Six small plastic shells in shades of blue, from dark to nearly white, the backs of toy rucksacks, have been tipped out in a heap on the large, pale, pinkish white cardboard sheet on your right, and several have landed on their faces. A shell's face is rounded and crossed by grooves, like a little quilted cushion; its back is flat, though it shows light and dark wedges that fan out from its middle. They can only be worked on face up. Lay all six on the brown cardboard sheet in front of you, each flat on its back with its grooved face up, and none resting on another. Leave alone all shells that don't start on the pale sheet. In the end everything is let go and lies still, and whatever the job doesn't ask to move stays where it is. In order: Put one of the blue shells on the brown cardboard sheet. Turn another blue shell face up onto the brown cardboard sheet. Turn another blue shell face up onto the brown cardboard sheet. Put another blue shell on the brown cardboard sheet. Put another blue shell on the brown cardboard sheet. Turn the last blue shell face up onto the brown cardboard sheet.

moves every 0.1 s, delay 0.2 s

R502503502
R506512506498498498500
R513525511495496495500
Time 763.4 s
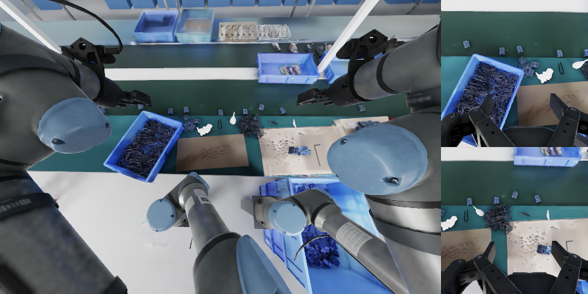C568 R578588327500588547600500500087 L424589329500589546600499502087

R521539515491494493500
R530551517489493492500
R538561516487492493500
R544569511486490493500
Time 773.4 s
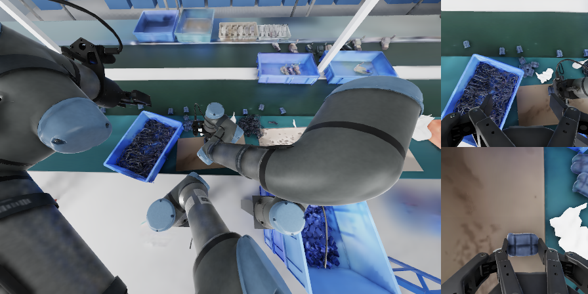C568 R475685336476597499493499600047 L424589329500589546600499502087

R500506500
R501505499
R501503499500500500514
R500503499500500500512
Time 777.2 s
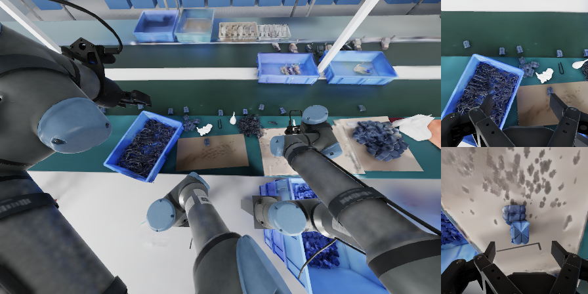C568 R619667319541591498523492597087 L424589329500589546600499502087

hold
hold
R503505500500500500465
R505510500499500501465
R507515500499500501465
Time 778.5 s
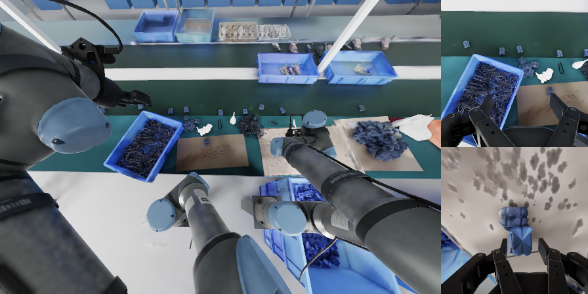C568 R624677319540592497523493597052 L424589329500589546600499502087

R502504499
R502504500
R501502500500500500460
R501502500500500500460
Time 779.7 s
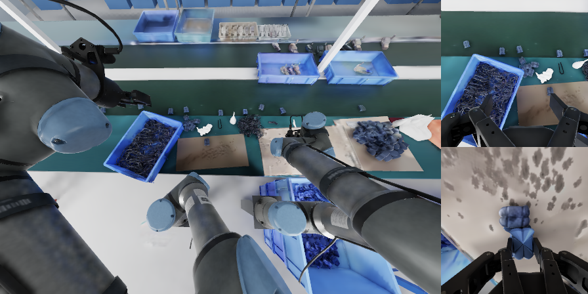C568 R624676319540592496523494597035 L424589329500589546600499502087

R467468504489511515490
R466471503488511515490
R465474504488511515490
R465475504488511515490
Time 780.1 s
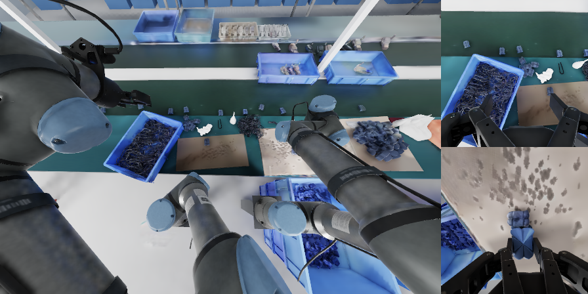C568 R614665320523595481534511593035 L424589329500589546600499502087

R466477504488511514490
R466477504488511514490
R467477504488511514490
R467478504488511515490
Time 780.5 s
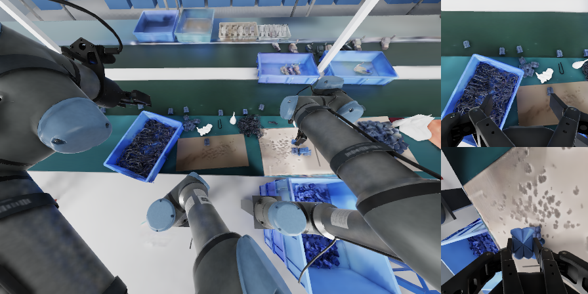C568 R601656321502593464543532585035 L424589329500589546600499502087

R468479503487511515490
R468479503487511515490
R469479504488511515490
R469480504488511515490
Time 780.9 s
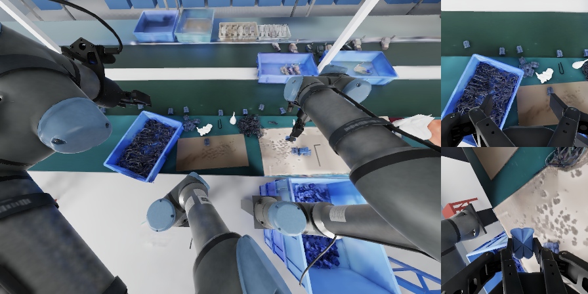C568 R589648322478584451545553571035 L424589329500589546600499502087

R470481504488511515490
R471481504488511515490
R472481504488511514490
R472482504488511514490
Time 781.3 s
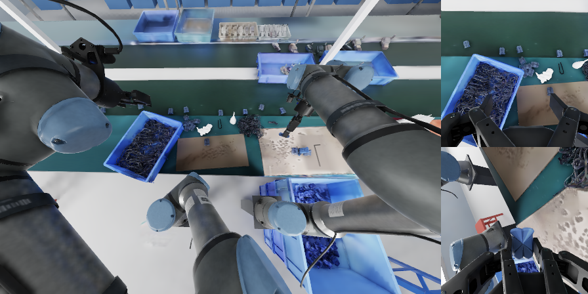C568 R577641323455570444542572555035 L424589329500589546600499502087

R473482504488510515490
R474483504488511515490
R475483504488511515490
R475483504488511515490
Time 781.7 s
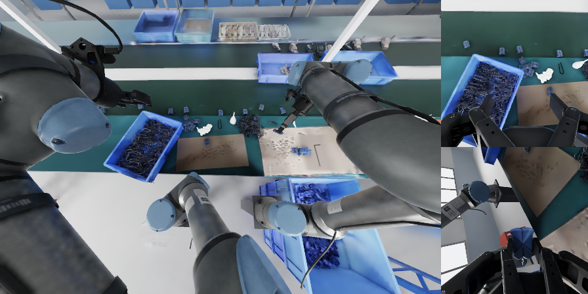C568 R567634325436550442534586538035 L424589329500589546600499502087

R476484504488511515490
R477484504488511515490
R478485504488511514490
R478486504488510515490
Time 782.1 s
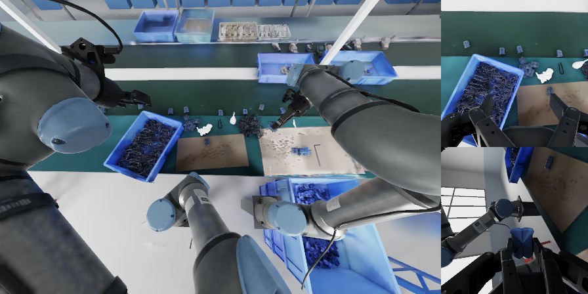C568 R558628326420528446521596519035 L424589329500589546600499502087

R479487504488511515490
R480487504488511515490
R488491503493507509490
R495496502497502504490
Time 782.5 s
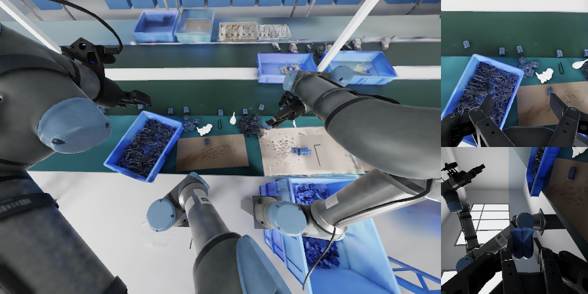C568 R550623327410504456503600502035 L424589329500589546600499502087

hold
hold
hold
hold
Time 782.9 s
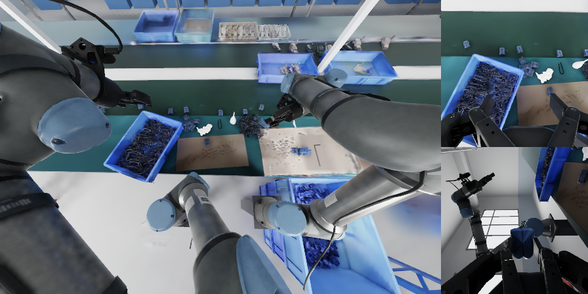C568 R549622328409500458500600500035 L424589329500589546600499502087

L502501501500501500500
L508503502500504498500
L518507505500508497500
L528511506500513494500
L538514508501517493500
L546515508501520490500
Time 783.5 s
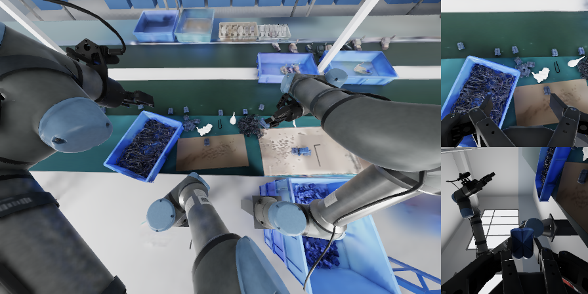C568 R549622328409500457500600500035 L430591331507589546600496493087

L555516507502523489500
L562515505503526487500
L568513503505528485500
L573510501507528483500
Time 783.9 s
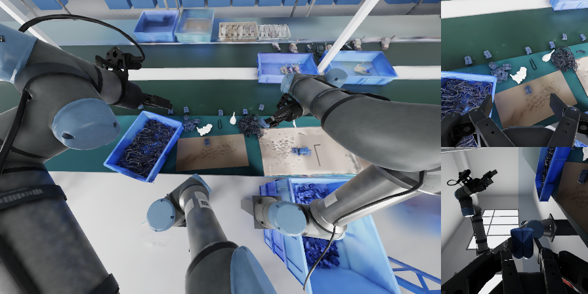C568 R549622328409500457500600500035 L452597334536584542590482460087

L576507497508528482500
L578503493510528480500
L577498490511527479500
L576493488513524477500
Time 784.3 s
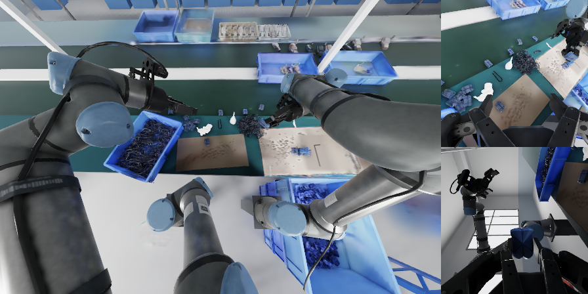C568 R549622328409500457500600500035 L476599333563570533568470433087

L573490487513521476500
L568487486514518475500
L562486487514514476500
L556485488514510476500
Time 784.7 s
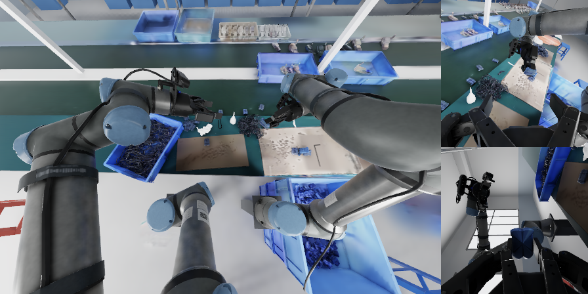C568 R549622328409500457500600500035 L504596328589541520535468412087

L551486490513506477500
L545488493512502478500
L539492495511499480500
L533497498509495483500
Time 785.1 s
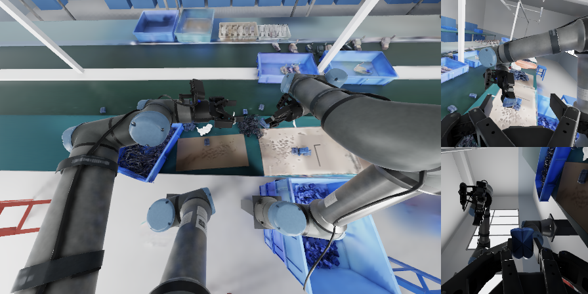C568 R549622328409500457500600500035 L525590324598507517518478404087

L529503501508492486500
L525509504507490490500
L521515504506488493500
L517521504505487496500
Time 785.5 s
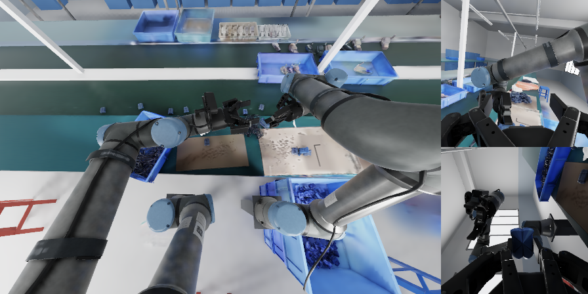C568 R549622328409500457500600500035 L535591324596489525523484404087

L514527503504487499500
L512531502503487502500
L509533501502487505500
L507535500501488506500
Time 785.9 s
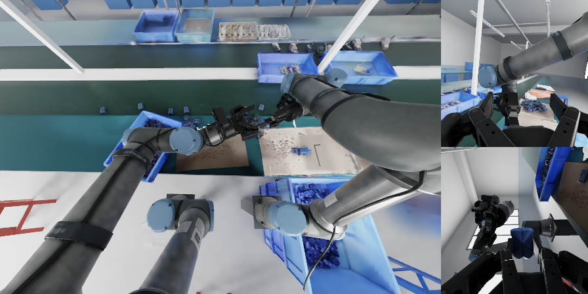C568 R549622328409500457500600500035 L540599325591484539538488408087

L505535499501490508500
L504534497501491508500
L502531496501492509500
L501528495500494508500
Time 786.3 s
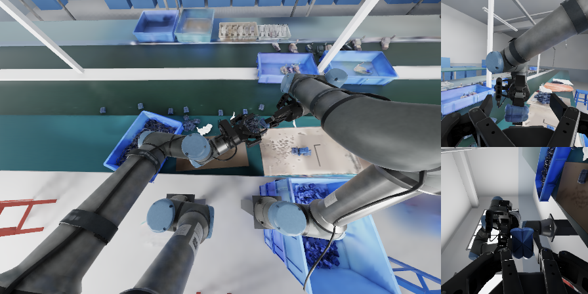C568 R549622328409500457500600500035 L542612325585492552551494414087

L500523496500495507500
L500517496500497505500
L499511497500498503500
L499505499
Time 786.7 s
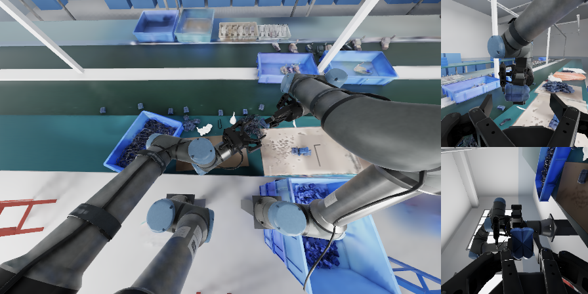C568 R549622328409500457500600500035 L543620324582499558558500418087

L500502500
hold
hold
hold
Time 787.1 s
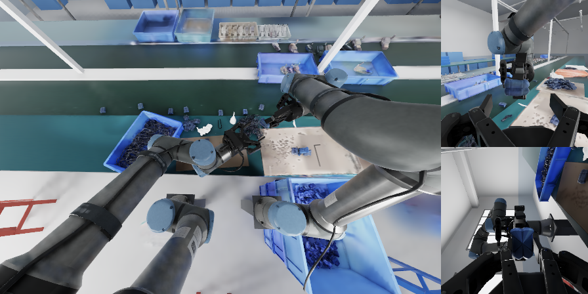C568 R549622328409500457500600500035 L542622324581500558558500419087

hold
L504500504500499501482
L509500508500498503482
L512500511500498504483
L512500511500498504500
L512500511500498503500
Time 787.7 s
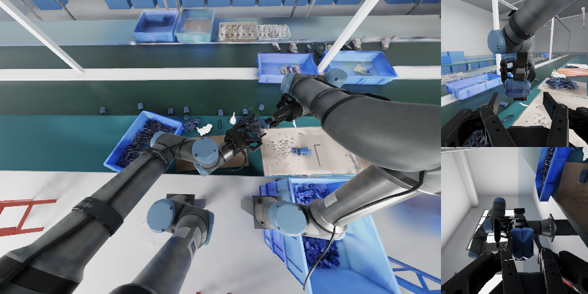C568 R549622328409500457500600500035 L545622326580502560560502420069

L511500509500498503500
L510501508
L508501507
L506501505
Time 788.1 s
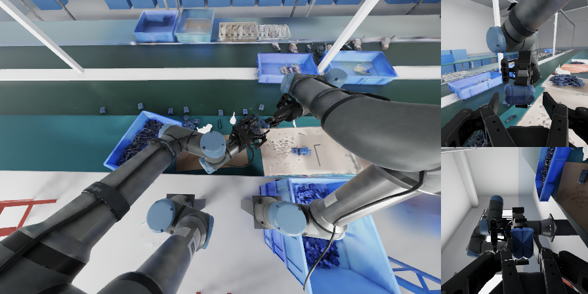C568 R549622328409500457500600500035 L549622330579505561561504421069

L504500503
L503500502501500500460
L502499501501500499460
L501499501500500500460
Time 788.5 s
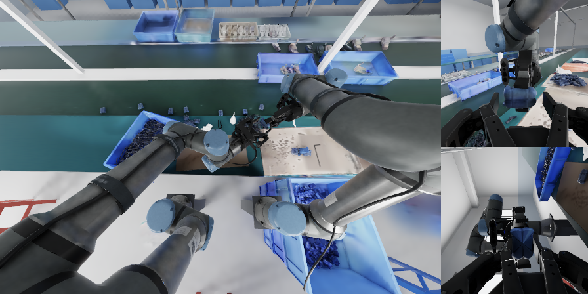C568 R549622328409500457500600500035 L551622331579505561561504421068

L500500500499500500460
L500500499500501500460
L500500499500501500460
R500500500500500499540 L500500499500501500460
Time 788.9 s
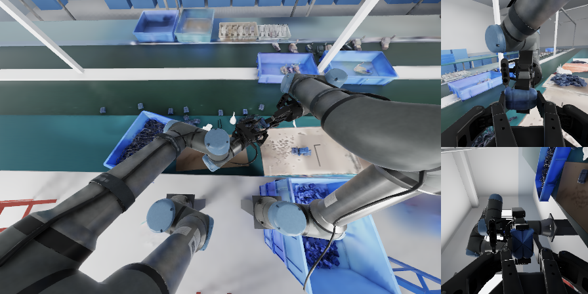C568 R549622328410499457500600500035 L551622331579505561561504421047

R500500500500501499540
R505501504500501500540 L496500496
R509500507500500500540 L491499493
R512503507502498498532 L487502492499500502490
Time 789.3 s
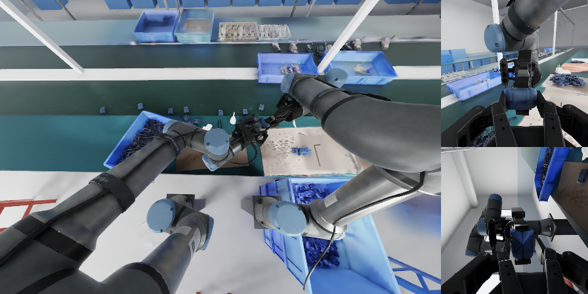C568 R549622328409500458500600500056 L551622331579505561561504421047

R512505503504496495519 L486506494498501505490
R513507501505496494506 L485508495497502507490
R513506501505496493500 L485507495497502507490
R511505501505496494500 L487505496498502506490
